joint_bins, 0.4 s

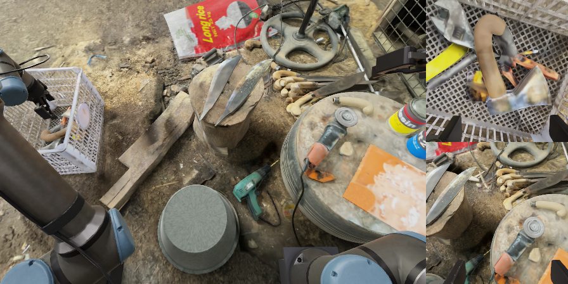R joints -73 -54 -111 -78 83 16, 370 -391 643, 48 0 -88, -2 -100 0, 87. L joints -53 -126 -99 -43 87 -75, 597 594 189, 6 0 -100, 93 37 5, 88. Camera 62 -33 982, 44 -1 -90, -1 -100 1

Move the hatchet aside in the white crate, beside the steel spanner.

128 128 128 128 128 128 255 126 107 131 140 133 95 255
